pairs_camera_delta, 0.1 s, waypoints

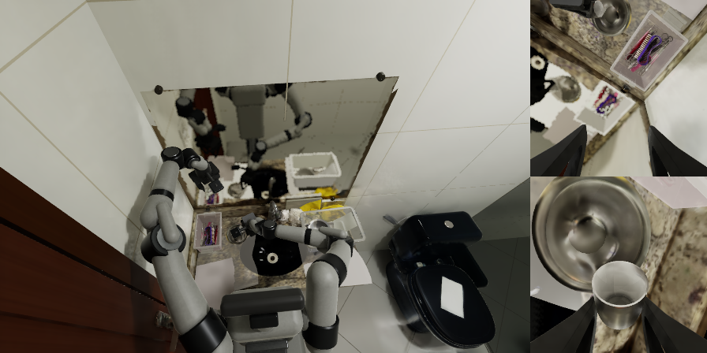R -98 257 1180, -40 32 86, -44 -89 13, 35. L -231 39 946, 2 61 79, -77 51 -38, 48. Camera 1182, -2 -62 -79

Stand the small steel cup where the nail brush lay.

R: position x=+13 y=-6 z=+8 rotation rx=-2.8 ry=-1.3 rz=+17.2 grip=-6 | L: position x=+0 y=+0 z=+0 rotation rx=+0.1 ry=-0.4 rz=+0.3 grip=+1
